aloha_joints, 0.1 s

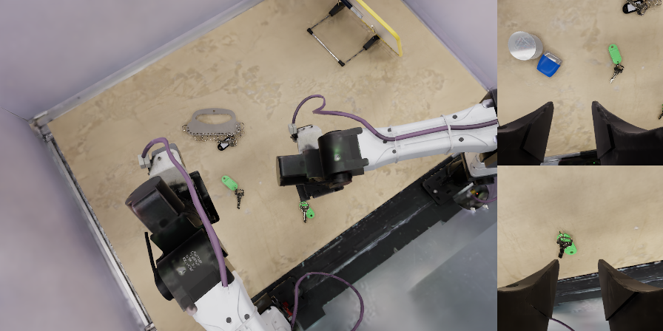R joints 62 120 99 -69 6 78, 172 52 71, 8 -6 -100, -28 -96 3, 46. L joints 5 69 66 -54 8 11, 279 312 196, 54 -9 -83, -16 -99 1, 46. Camera 159 252 809, 20 -14 -97, -55 -83 0
[0.083, 1.199, 1.159, -0.946, 0.133, 0.200, 0.51, 1.079, 2.092, 1.730, -1.200, 0.111, 1.355, 0.51]

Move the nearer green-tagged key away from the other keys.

[0.083, 1.199, 1.159, -0.946, 0.133, 0.200, 0.51, 1.089, 2.123, 1.789, -1.226, 0.069, 1.374, 0.51]
